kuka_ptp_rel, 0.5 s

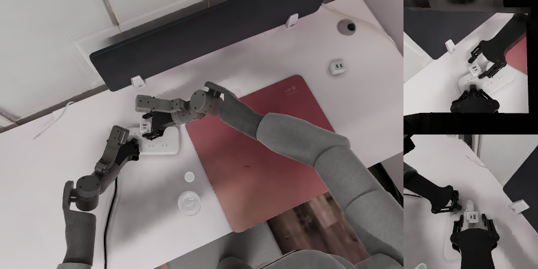R joints 56 8 -78 -40 39 14 32, 557 88 58, 27 69 -67, 93 -36 1, 56. L joints -25 37 43 -76 -30 22 -25, 530 140 41, 55 -57 -62, -72 -69 0, 0. Camera 190 53 1038, 27 -11 -96, -39 -92 0

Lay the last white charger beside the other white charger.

R: PTP_REL {A1 0.01, A2 -1.25, A3 -0.11, A4 1.97, A5 -0.19, A6 -0.98, A7 0.06}
R: GRIP(0.0)
L: PTP_REL {A1 -0.02, A2 0.12, A3 -0.01, A4 -0.19, A5 -0.09, A6 0.13, A7 0.01}
